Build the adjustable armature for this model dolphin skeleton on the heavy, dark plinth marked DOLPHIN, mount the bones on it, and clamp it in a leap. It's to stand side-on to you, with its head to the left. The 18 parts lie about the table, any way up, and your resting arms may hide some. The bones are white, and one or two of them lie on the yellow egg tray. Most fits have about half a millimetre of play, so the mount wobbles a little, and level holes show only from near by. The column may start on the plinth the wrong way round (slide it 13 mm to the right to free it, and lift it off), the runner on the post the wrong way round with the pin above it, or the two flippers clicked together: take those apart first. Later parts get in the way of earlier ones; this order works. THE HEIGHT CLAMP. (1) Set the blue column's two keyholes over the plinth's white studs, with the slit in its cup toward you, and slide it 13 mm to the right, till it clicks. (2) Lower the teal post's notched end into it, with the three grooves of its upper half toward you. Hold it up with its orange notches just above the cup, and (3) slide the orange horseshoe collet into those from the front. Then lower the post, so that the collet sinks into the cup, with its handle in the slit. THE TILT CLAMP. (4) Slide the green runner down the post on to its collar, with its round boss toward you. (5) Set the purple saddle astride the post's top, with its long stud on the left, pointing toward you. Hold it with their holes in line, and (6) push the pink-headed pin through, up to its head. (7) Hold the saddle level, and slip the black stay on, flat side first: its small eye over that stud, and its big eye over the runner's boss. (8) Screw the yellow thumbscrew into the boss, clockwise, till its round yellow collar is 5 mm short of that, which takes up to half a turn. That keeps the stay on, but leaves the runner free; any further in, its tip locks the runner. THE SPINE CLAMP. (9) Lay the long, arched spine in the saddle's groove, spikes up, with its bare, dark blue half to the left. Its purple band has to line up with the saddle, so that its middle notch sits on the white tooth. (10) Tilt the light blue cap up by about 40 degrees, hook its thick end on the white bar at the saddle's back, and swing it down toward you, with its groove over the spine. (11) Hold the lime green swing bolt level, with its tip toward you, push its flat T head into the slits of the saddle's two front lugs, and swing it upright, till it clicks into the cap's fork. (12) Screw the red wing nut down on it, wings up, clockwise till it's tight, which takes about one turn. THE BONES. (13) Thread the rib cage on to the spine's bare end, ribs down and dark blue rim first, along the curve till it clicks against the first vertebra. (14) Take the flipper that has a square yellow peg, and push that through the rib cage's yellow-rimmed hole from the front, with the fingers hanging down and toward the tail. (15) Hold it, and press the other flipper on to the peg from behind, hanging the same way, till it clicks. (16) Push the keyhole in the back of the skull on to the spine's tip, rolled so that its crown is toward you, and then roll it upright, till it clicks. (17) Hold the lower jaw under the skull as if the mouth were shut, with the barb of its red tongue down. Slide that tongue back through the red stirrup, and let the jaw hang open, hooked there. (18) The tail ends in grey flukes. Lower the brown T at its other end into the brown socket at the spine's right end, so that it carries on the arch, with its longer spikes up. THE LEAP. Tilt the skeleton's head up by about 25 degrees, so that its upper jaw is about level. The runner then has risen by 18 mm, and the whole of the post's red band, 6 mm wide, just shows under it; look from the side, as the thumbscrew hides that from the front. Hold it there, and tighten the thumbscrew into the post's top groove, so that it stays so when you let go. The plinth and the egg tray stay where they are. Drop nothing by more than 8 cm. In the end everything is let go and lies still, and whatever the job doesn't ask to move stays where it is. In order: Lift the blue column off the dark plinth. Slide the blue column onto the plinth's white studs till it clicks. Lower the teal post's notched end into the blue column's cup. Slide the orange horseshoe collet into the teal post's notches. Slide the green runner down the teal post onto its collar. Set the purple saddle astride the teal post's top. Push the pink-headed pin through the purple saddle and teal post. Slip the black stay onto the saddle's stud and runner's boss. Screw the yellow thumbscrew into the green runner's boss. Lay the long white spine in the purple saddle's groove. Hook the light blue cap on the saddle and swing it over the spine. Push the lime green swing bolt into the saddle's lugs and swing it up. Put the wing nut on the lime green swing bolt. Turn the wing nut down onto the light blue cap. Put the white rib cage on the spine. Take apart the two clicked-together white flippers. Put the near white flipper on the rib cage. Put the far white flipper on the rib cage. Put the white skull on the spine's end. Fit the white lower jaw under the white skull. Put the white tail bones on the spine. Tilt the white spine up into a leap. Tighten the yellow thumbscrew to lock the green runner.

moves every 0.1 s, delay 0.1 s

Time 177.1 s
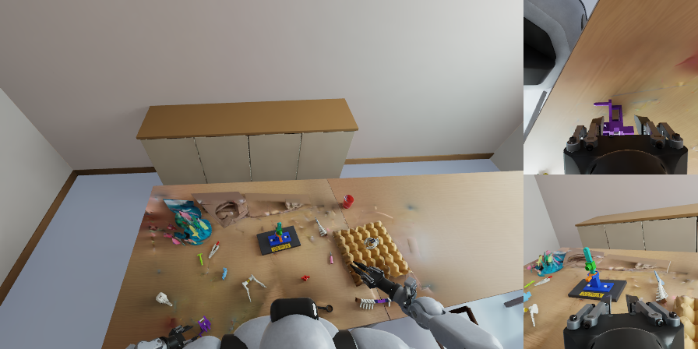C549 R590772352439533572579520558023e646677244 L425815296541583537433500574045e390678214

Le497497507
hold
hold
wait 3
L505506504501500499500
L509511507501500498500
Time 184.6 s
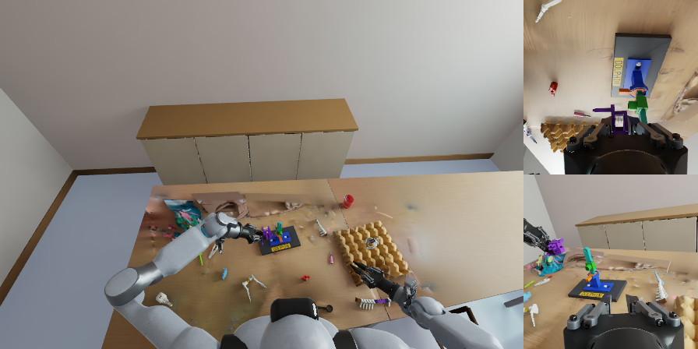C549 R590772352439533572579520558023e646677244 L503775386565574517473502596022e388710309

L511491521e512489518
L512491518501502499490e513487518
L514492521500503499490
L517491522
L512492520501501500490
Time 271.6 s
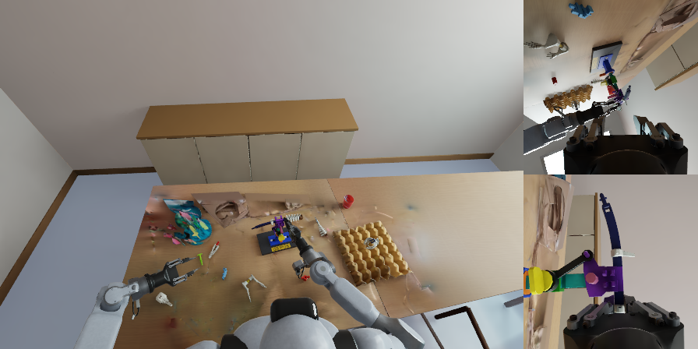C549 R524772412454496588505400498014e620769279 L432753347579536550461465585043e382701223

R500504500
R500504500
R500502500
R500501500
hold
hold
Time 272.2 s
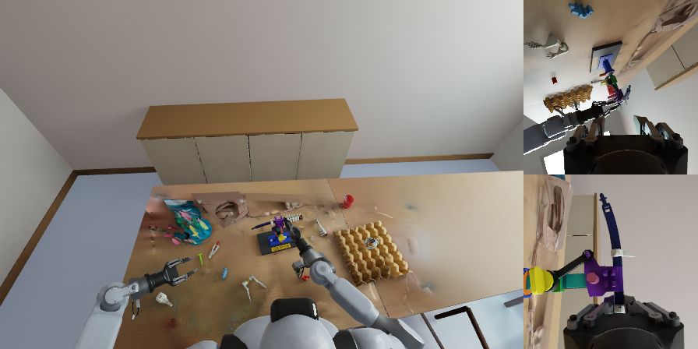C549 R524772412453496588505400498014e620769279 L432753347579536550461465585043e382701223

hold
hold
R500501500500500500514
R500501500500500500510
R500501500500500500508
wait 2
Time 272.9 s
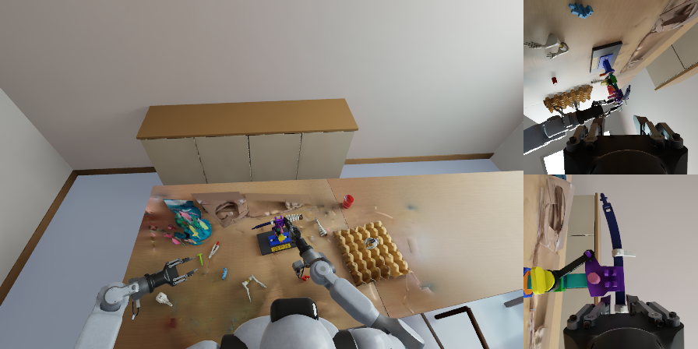C549 R524772412453496588504400498023e620768278 L432753347579536550461465585043e382700223

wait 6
R505500490 L504513500495494501488
R511500479 L507526501490488502488
R517499474 L512531497488486502491
R518497474 L513531497487487503500
R523493477499499499500 L512526497489489502500e502486497
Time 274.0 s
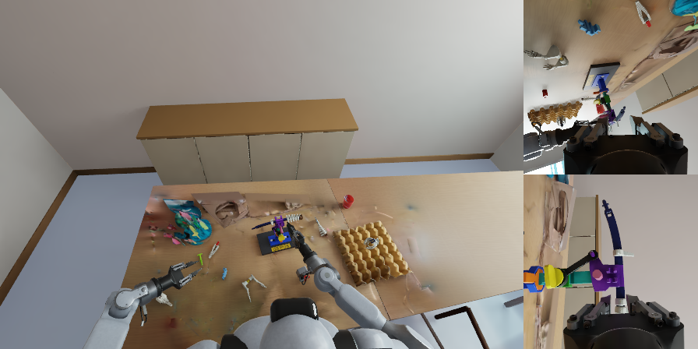C549 R528773404453496588505400498023e626764272 L434763348567546558447475581031e384699219

R527490479498498499500 L511521498491491501500e500486501
R529487480498497498500 L509521497491492501500
R517492487 L507512498495496501500
R518491488499498499500 L508512498495496501500
R523491483498497499500 L506517499493492502500
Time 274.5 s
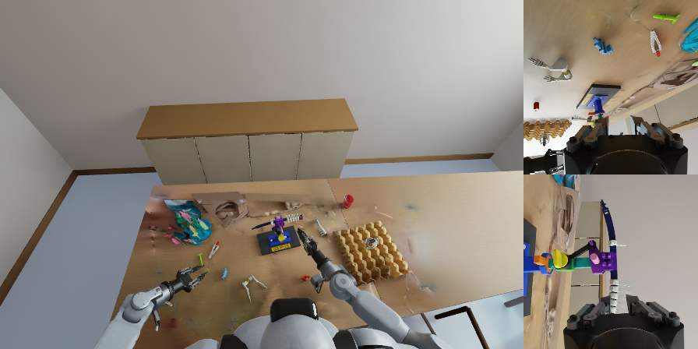C549 R540770395450501587503400502023e638750264 L437772348557556560436484575031e384694219

R530489481498497498500 L510520498492492501500
R518492487e515469489 L509512498495496500500
R517493487499498498500e514464492 L508513498495495501500e496494509
R523491482498497499500 L506518500493492501500e494494512
R528489480498497498500 L511520498491492501500
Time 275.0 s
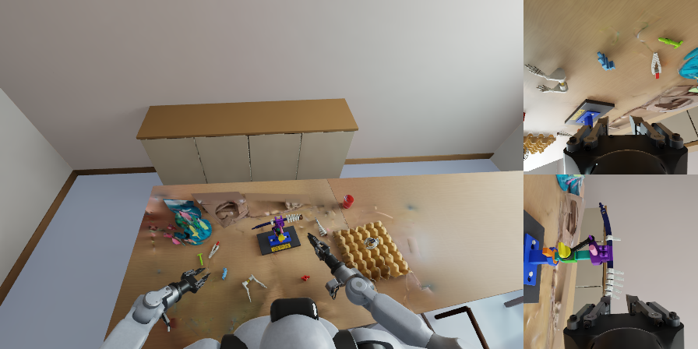C549 R551766386446504584502400506023e647728260 L438780348547564561426490567031e383693222

R517495486499498498500 L508512498494495501500
R515497486499497497500 L509512498495496501500
R524494482498497498500 L506518499493493501500
R525497478496495495500 L510520498492492501500
R518501484496498497500 L508513498495495501500
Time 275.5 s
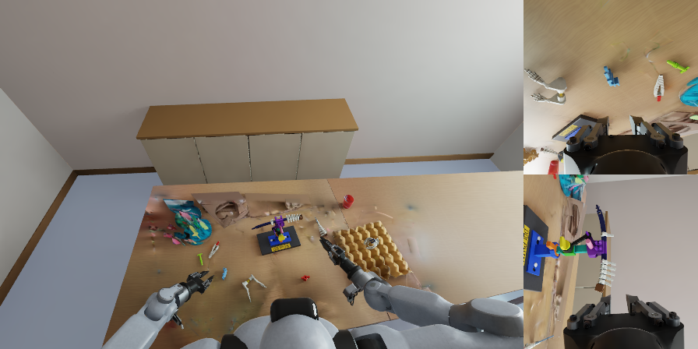C549 R564762377442508581499400509023e648681278 L441790349535573558417496555031e380694229

R519496487498498498500 L509512498495496501500
R523492482498497499500 L506517500493493501500
R531492481498497497500 L510519500492492501500
R520496488 L507512499495495501500
R520496488498499498500 L508511499495496501500
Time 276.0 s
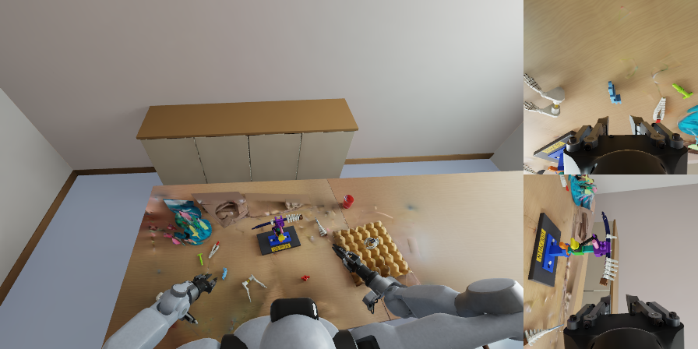C549 R574759369439512578496401512023e640661283 L443797348527580554411499546031e376696239

R524492483498498499500 L506516499493492501500
R529492483498498497500 L509517500493493501500
R521495488498498498500 L507512499495496501500
R517496490 L505512502497498501500
R516496490499499499500 L503514504498498501500
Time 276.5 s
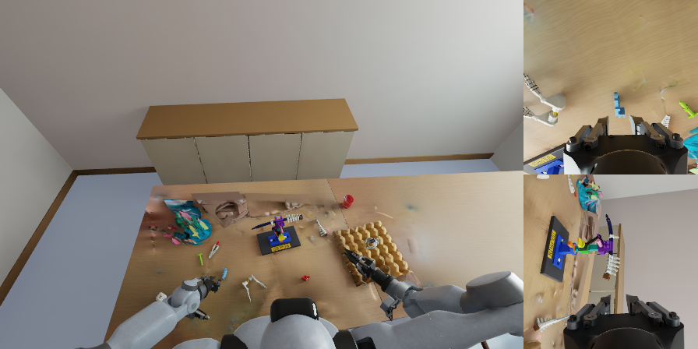C549 R584756362436516576494401516023e633651283 L446803349520585548407501536031e374699250

R515496491499499498500 L503514504498498500500
R512496494 L502511503
R510497495499499499500e500497489 L501509503498499500500
R508497495e502498486 L501508502
R507497497 L501506502499499501500
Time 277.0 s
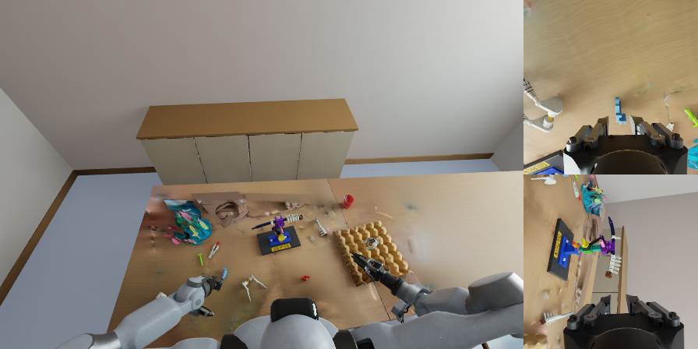C549 R590754358435518574492402517023e631648281 L447809351519587546406502534031e373701258

R505498497500499499500 L500506501
R504498497 L501505501
R505498498e502500490 L500505500499499500500
R505498497e503501488 L501505501
R504498499 L501504501
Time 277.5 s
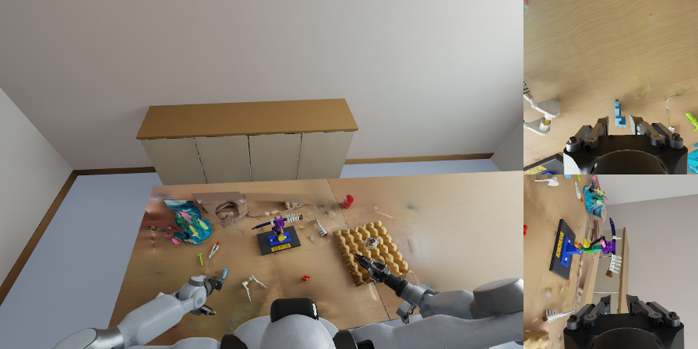C549 R593753356435519573491402518023e632647278 L447811351517587546405502532031e373702261

L500503500
hold
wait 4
L502507503
L503513506
L502511504
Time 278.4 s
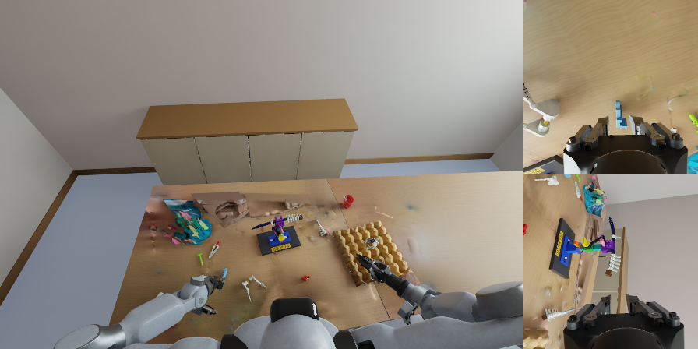C549 R594753356435519573491402517023e632647277 L448813352518587546405502532031e374702264

L500510503499500501500
L501509504
L501509504
L500506503
L500505502
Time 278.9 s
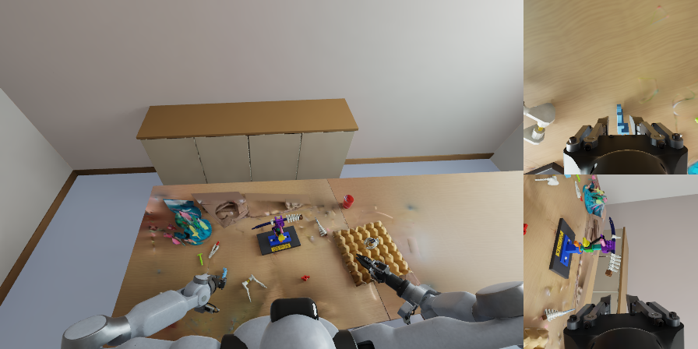C549 R594753356435519573491402517023e632647277 L448818354517588545405502532031e374704270

L501504503
L501505502
L500506503
L500506502
L500503502
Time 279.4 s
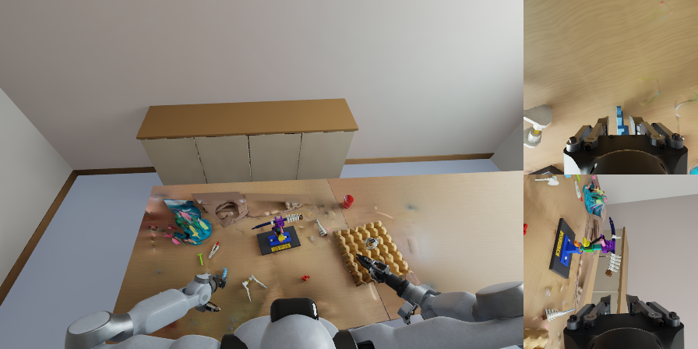C549 R594753356435519573491402517023e632647277 L449821356517588545405502532031e374705273

L501501500500500500469
L501500500500500500469
L501500500500500500480
L501500500500500500494
L500500499500500500494
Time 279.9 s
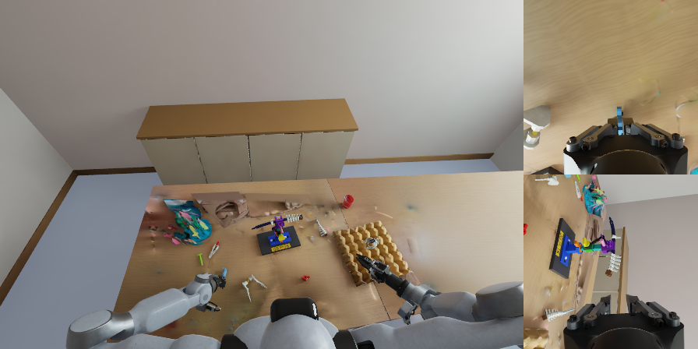C549 R594753356435519573491402517023e632647277 L449821356517588545405501532007e374705273

L500500500500500500494
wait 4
L500489500
L500477500
L503467504501499499494
L506464506500498497494
L513457511498496492494
L518449517497493489494
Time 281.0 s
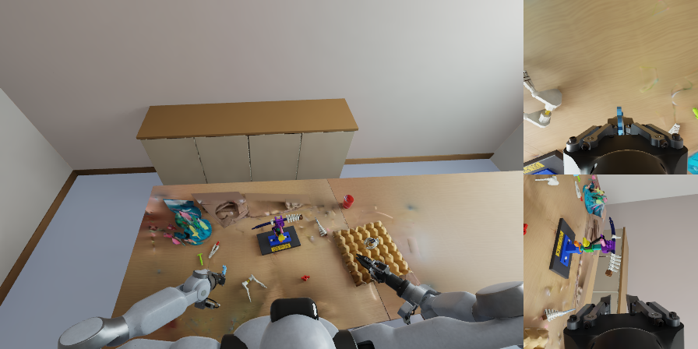C549 R594753356435519573491402517023e632647277 L451809356519588543405506529007e374703269

L520445522497492488494
L520446521497492488494
L520450522497492487494
L520453522497492487494
L520457522496491487494
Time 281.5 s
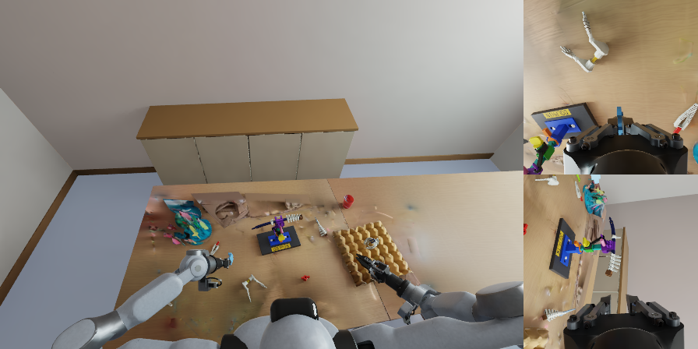C549 R594753356435519573491402517023e632647277 L462784363534586538406531513007e374701269

L521459522496491487494
L521462523496490486494e502504517
L521464523495490486494e503505517
L522469521495490485494
L522470522495490485494
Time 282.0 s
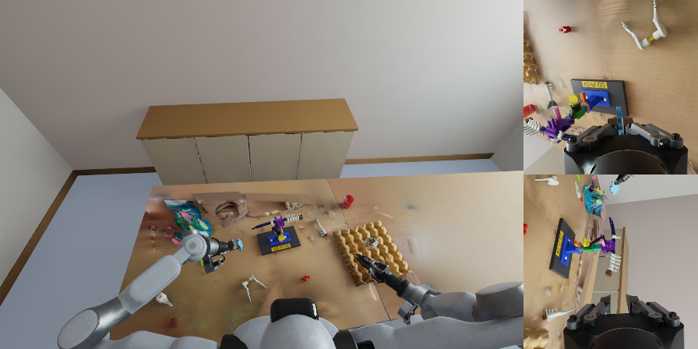C549 R594753356435519573491402517023e632647277 L474765373549580536417555492007e375702277

L521472520495491486494
L521473521495490486494
L522476521495490486494
L523478521495491486494
L522480520495491485494
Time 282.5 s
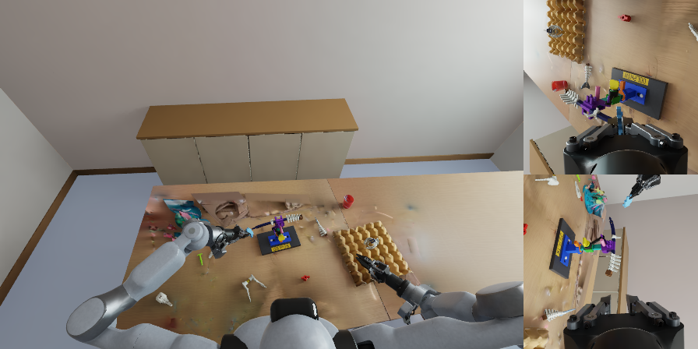C549 R594753356435519573491402517023e632647277 L487752382562569537437572472007e377702286

L522483519494490485494
L522487519494490486494e505511515
L523487519494491486494e506513515
L523489518494490485494
L523491519494490485494
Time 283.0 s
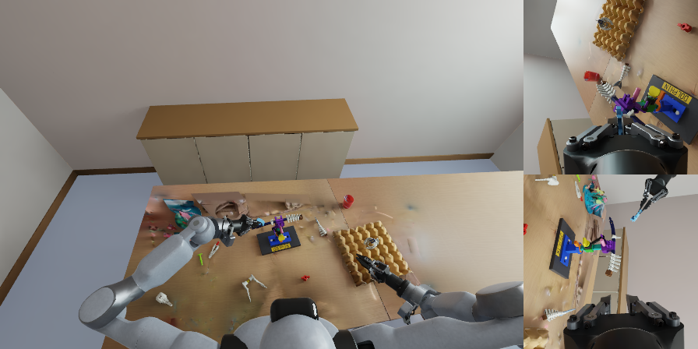C549 R594753356435519573491402517023e632647277 L499742393573553543468582453007e380706294

L523497517494491485494
L523500518494491485494
L523505517494491485494
L523508517494491486494
L521514516494491487494
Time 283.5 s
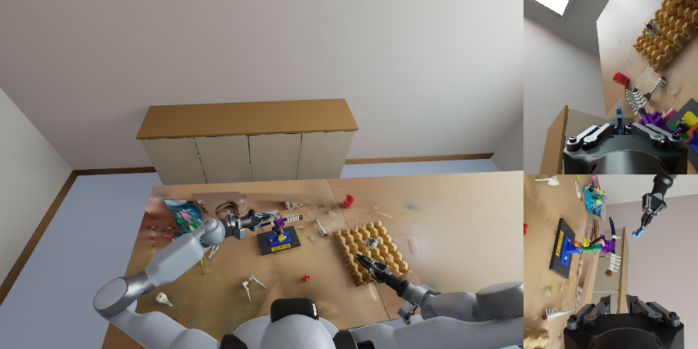C549 R594753356435519573491402517023e632647277 L510742401577539550497581442007e384711301

L519514515495492488494e511525512
L514512511495494491494e510522509
L509511507497496494494
L504511505499498497494
L503513503499499498494
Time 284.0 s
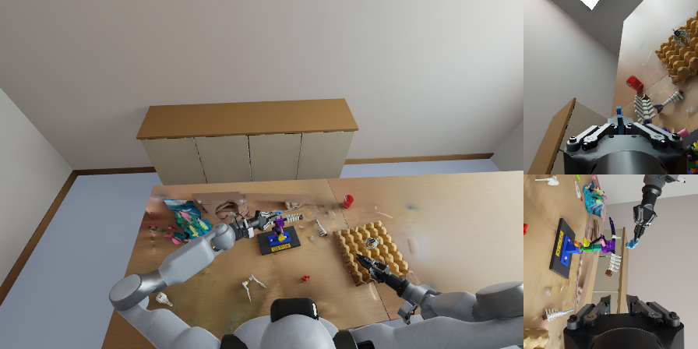C549 R594753356435519573491402517023e632647277 L517747407577531556516576436007e388720306

L502510503
L502509502499499499494
L502507502
L502506502500499498494
L501506502
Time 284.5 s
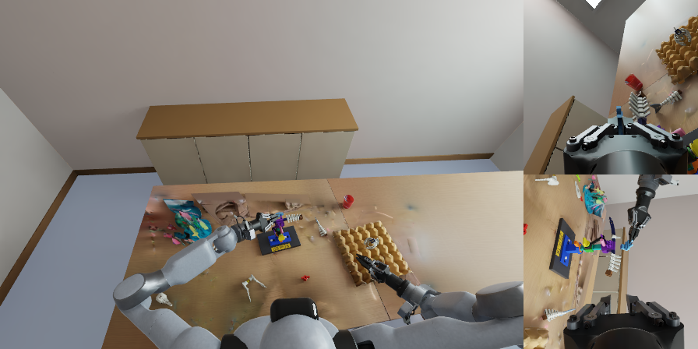C549 R594753356435519573491402517023e632647277 L518752408577529557519574436007e389722306

L501507501
L502504501499500499494
L501502501
hold
hold
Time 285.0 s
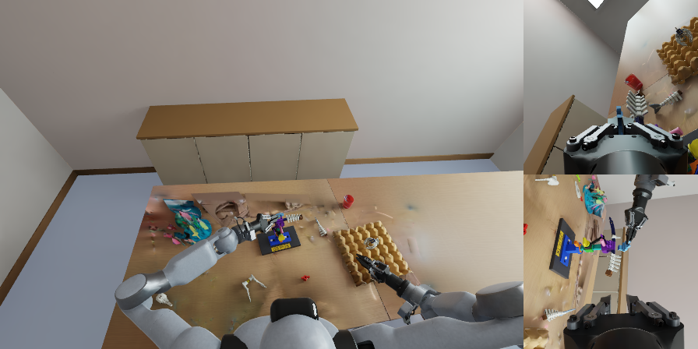C549 R594753356435519573491402517023e632647277 L518754408577529557521573435007e390724306

hold
L500502500
L500505500500500501494
L500507499
L500507499
L499507499
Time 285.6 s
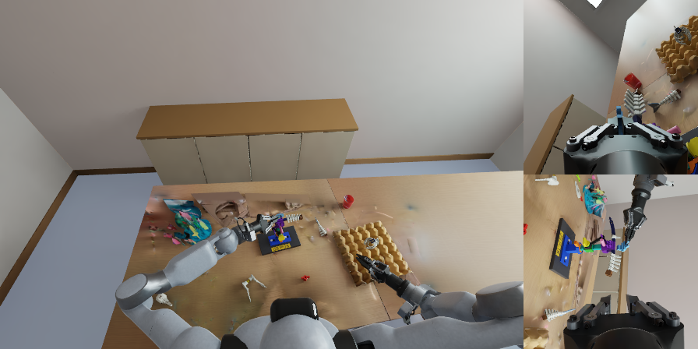C549 R594753356435519573491402517023e632647277 L518756408577529557520574435007e390724306

L499507499500500501494
L499505500
L500503501
L500501501
hold
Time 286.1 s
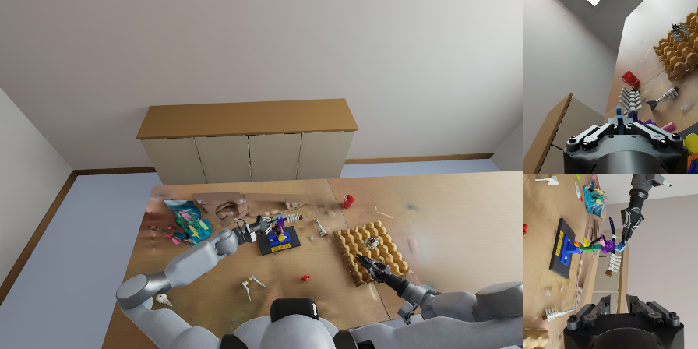C549 R594753356435519573491402517023e632647277 L518758408577530557519574435007e390724306

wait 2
L499502501
L499504503
L499505504
L499504504
L499504504
L500502502
hold
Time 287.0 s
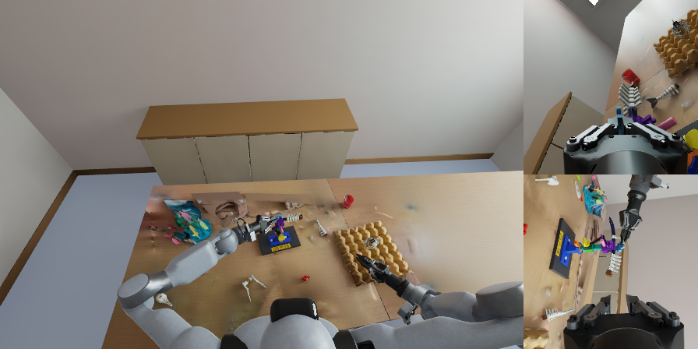C549 R594753356435519573491402517023e632647277 L518760410576530557519574435007e391725307

hold
hold
L501502498507500502494
L501503497514500504494
L502505493515500504494
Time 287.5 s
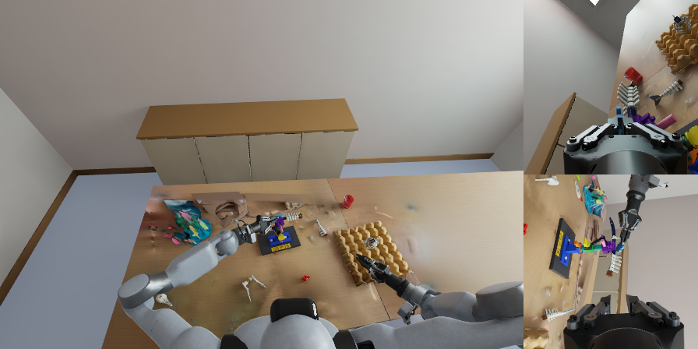C549 R594753356435519573491402517023e632647277 L518760410576527560518579441006e391726307

L501505494515500504494
L501505494515500504494
L501505495516500504494
L501506496516500504494e502514494
L501507497515500504494e503515495
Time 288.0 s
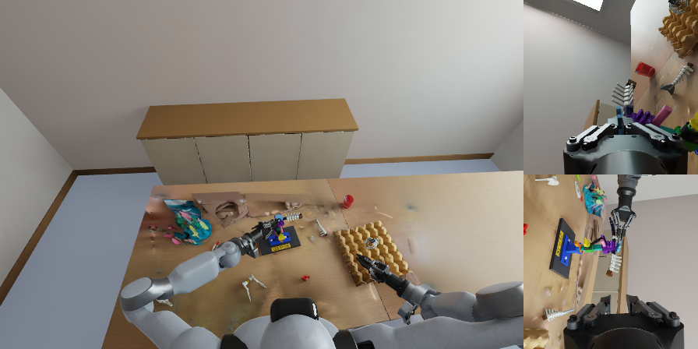C549 R594753356435519573491402517023e632647277 L519762407574514566511594468006e391729305

L499504499508499502494
L499504499509499502494
L500505499514499503494
L500506499509500502494
L499505500509500503494
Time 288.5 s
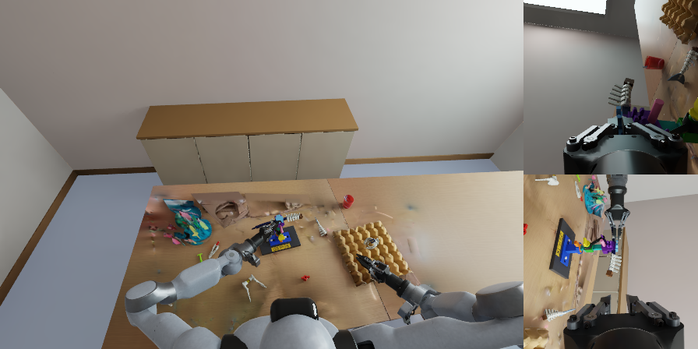C549 R594753356435519573491402517023e632647277 L519763405573503568507599489006e392734303

L499505500513500504494
L500506500508499502494
L499503501
hold
hold
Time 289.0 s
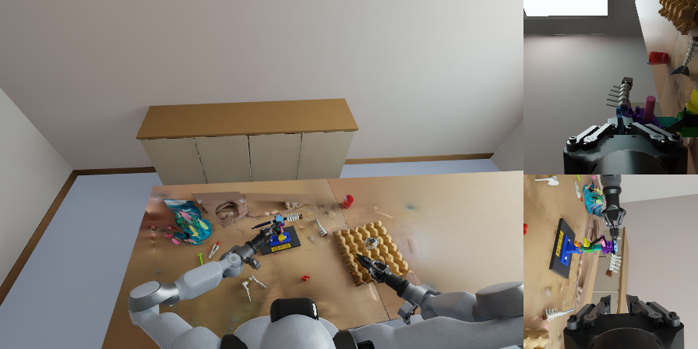C549 R594753356435519573491402517023e632647277 L519764405573497568503600501006e394736304

hold
hold
L499501500500500500514
L499501500500500500510
L499501500500500500508
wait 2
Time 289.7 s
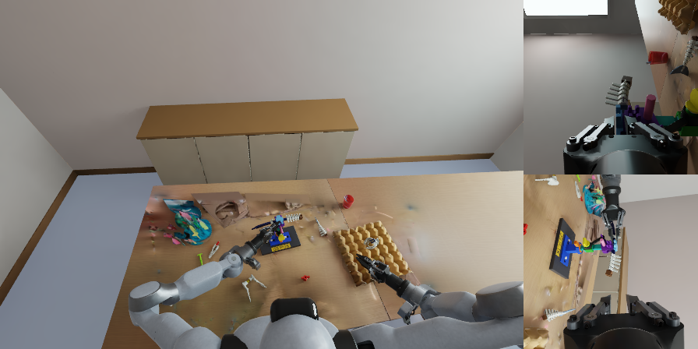C549 R594753356435519573491402517023e632647277 L519765405573497568503600501015e392735302

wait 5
L492500492
L484500484
L479501479499500501508
L480501479499501502508
L475505485496503507506
L470510490492504511500
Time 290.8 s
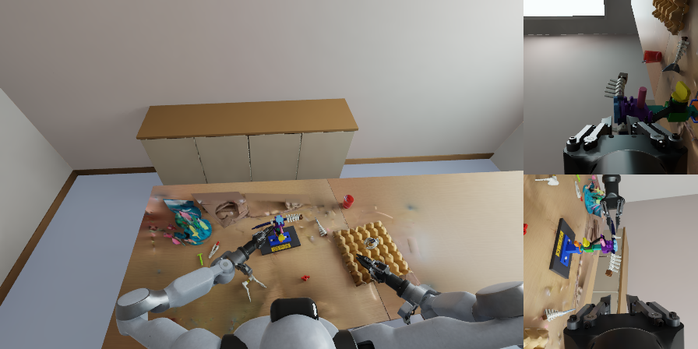C549 R594753356435519573491402517023e632647277 L509767398574501567500600499022e387731296

L476503497495502508500
L477504497495502508500e490486484
L474510494492504511500e490485481
L473504499495502510500
L475503499495502509500
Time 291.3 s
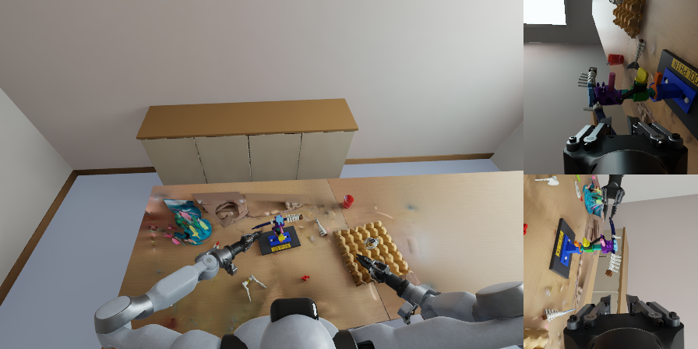C549 R594753356435519573491402517023e632647277 L494773395575525562479597486023e380720286

L473508495493504511500
L474505499495503510500
L473504500495502510500
L470508497492503511500
L473505500494502509500
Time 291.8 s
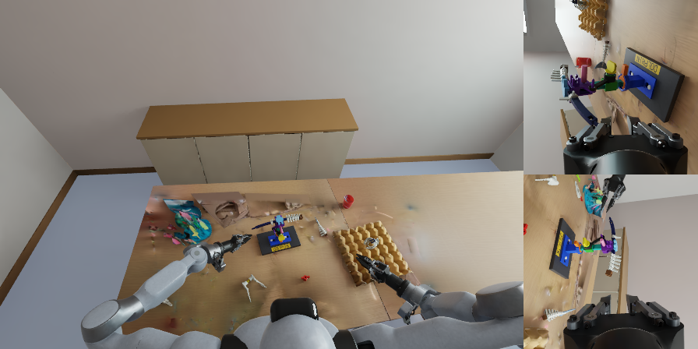C549 R594753356435519573491402517023e632647277 L483779392572545553462589477023e377715282

L473505501495502510500
L470509498493503512500
L474504501495502509500
L474504501495502509500
L469509497493503512500
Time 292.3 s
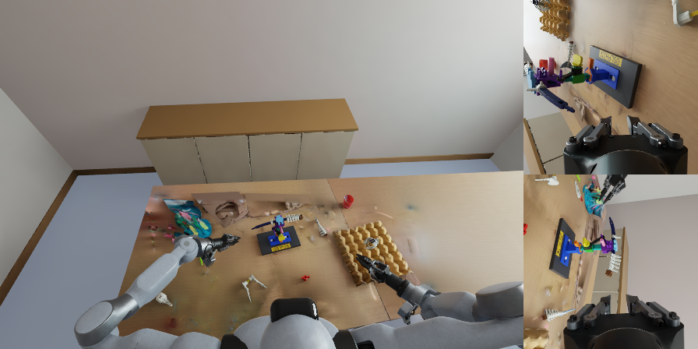C549 R594753356435519573491402517023e632647277 L469785390564563543445577469023e376711281

L474505501495502510500e501503503
L475505501494503509500e502505505
L472510497492504511500
L474507501495502509500
L476505501495502509500
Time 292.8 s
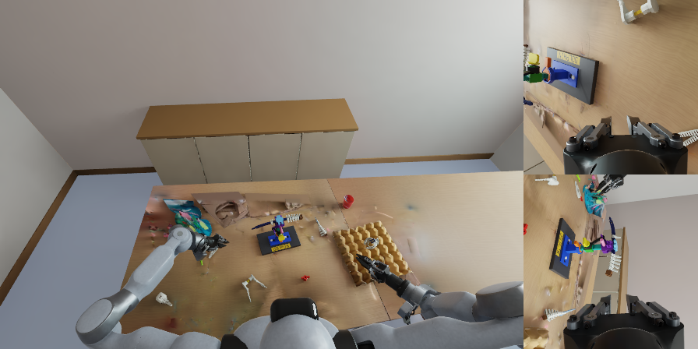C549 R594753356435519573491402517023e632647277 L454791388552580530429560464023e377712283

L471510497492503511500
L477507499494503509500
L475507500494503510500
L470510497492503512500
L476507500494502509500
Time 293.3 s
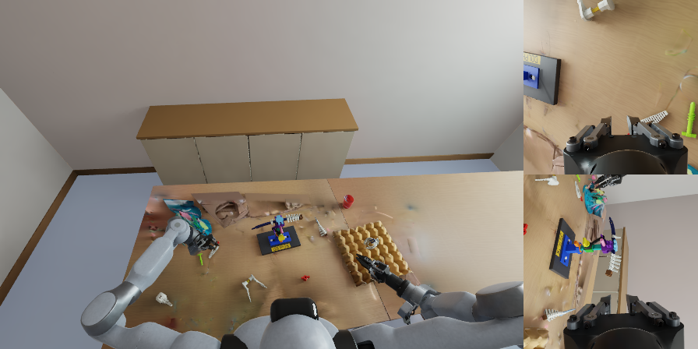C549 R594753356435519573491402517023e632647277 L438798386535593515416538461023e379711289

L476507499494503509500
L470510497493504512500
L476508499494502509500
L477508499494502509500
L474508498494503510500
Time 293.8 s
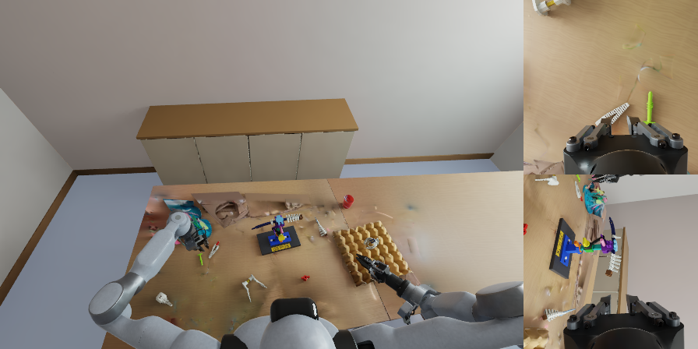C549 R594753356435519573491402517023e632647277 L426803384521598504410521462023e382709296

L473507497494504510500e517438531
L479503498496502507500e516451524
L481506498497501506500
L487510499498500504500
L494511498498501503500
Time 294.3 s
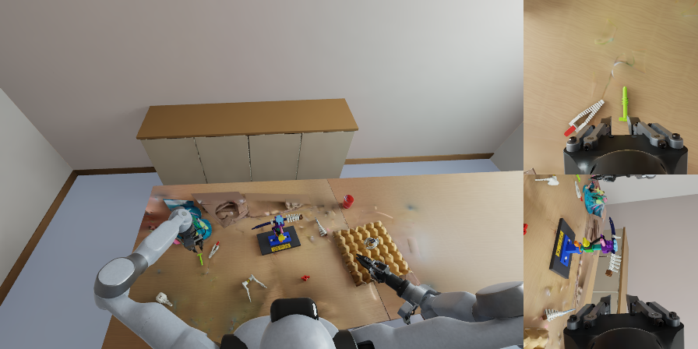C549 R594753356435519573491402517023e632647277 L417807383509600497407507464023e387691306

L496509499
L498508499499501502500
L497506499
L499505500
L498506500499500501500
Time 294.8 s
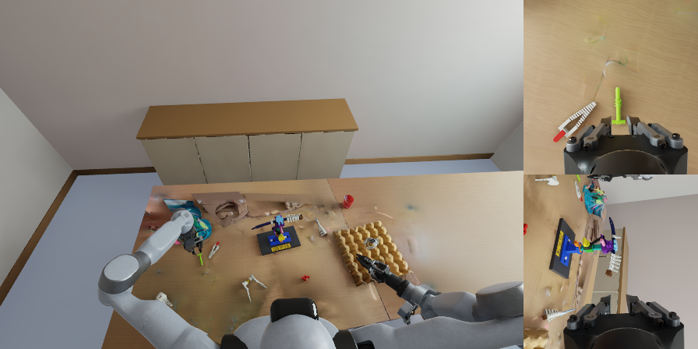C549 R594753356435519573491402517023e632647277 L415811382506600495406504465023e389691309

L498506500e506496508
L499505500e506495508
L498501501
hold
L501499502
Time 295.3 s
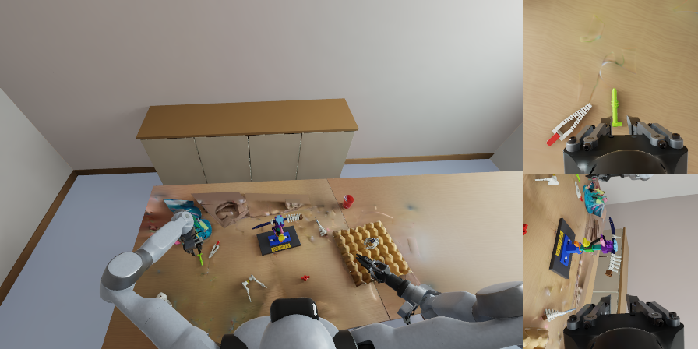C549 R594753356435519573491402517023e632647277 L414813382505600494406502465023e390690311

L501499502
L501499502
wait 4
L502509500499501500500
L503517500498501500500
L502515497
L500512497
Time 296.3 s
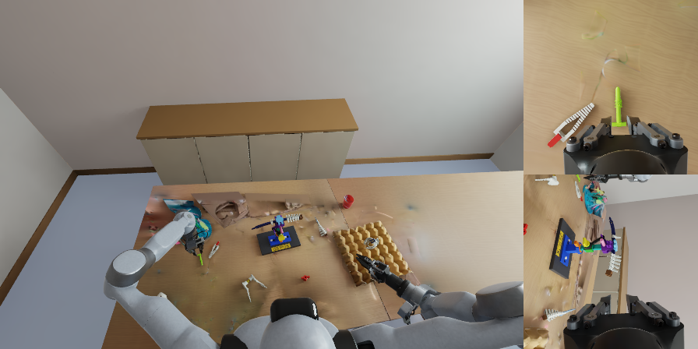C549 R594753356435519573491402517023e632647277 L415817383505600493406502466023e392691313

L500512498
L501513497e506501508
L500508498e506498507
L498506498
L499506499
